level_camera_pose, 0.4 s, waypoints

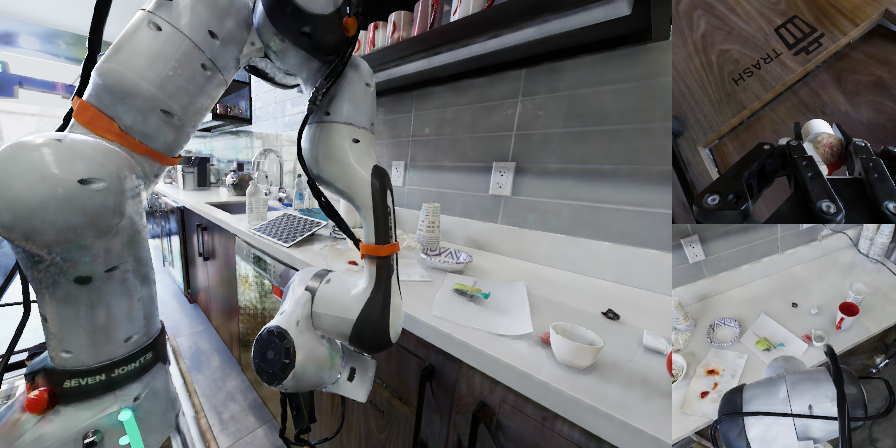R 68 439 539, 41 59 69, -37 -59 72, 33. Camera 289, 1 21 98, 100 -3 0
R517610385541559569463441572033

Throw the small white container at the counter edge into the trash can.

R524620394551550570462440571033
